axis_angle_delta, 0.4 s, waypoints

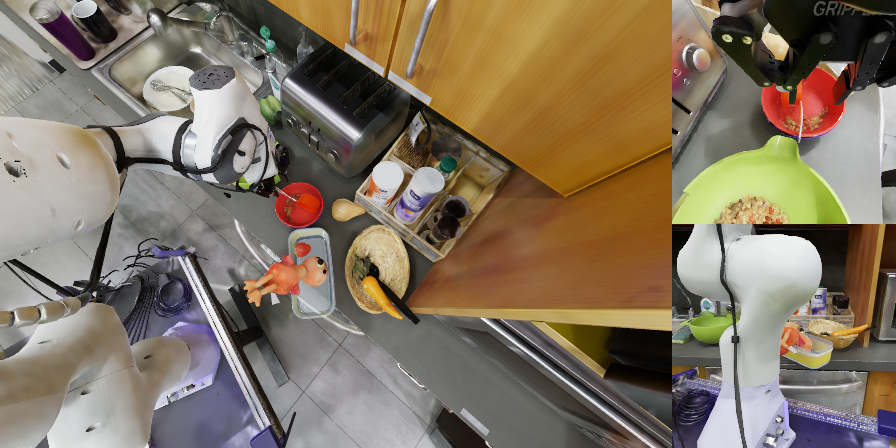R 419 227 133, 6 -12 -99, -87 -50 1, 44. Camera 365 -107 806, 17 23 -96, 83 -56 1

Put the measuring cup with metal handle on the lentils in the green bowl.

position: 0.6 0.9 -0.2; rotation: 0.12 -0.36 -0.93 1.2; gripper: 4.5
